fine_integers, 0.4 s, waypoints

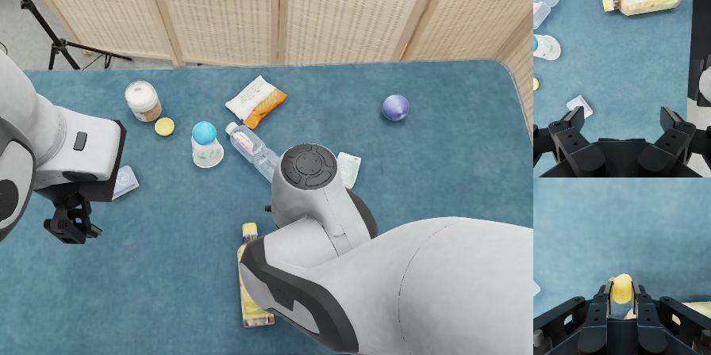R 359 -41 78, -1 0 -100, -99 -14 1, 20. L 327 251 299, -2 -2 -100, -100 -4 2, 85. Camera 166 -6 836, 38 3 -93, 8 -100 0
35868,-4120,7787,23695,-20531,-137,2026,32713,25091,29928,22409,-21594,73,8498

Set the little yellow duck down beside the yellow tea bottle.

35136,-4221,5238,23679,-20553,-153,31,32714,25091,29929,22409,-21594,73,8499
